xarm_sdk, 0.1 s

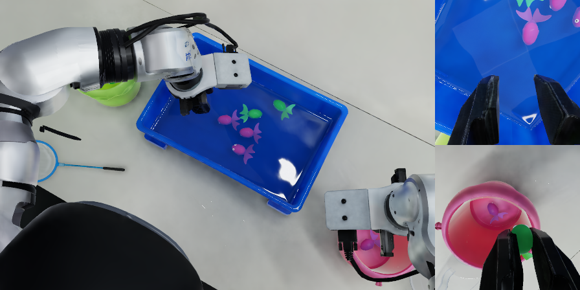R 250 -221 135, -2 0 -100, 90 43 -2, 14. L 318 84 87, 9 -18 -98, -85 -52 2, 31. Camera 111 -44 744, 22 11 -97, 44 -90 0
right.set_servo_cartesian([250.1, -220.8, 135.4, -179.1, -0.7, 115.6])
right.set_gripper_position(151)
left.set_servo_cartesian([318.1, 83.8, 87.3, 179.0, -11.4, -58.2])
left.set_gripper_position(332)

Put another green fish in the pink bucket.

right.set_servo_cartesian([243.4, -229.8, 130.5, -178.6, -1.0, 114.4])
right.set_gripper_position(97)
left.set_servo_cartesian([318.4, 70.4, 84.0, 179.1, -13.2, -59.6])
left.set_gripper_position(338)
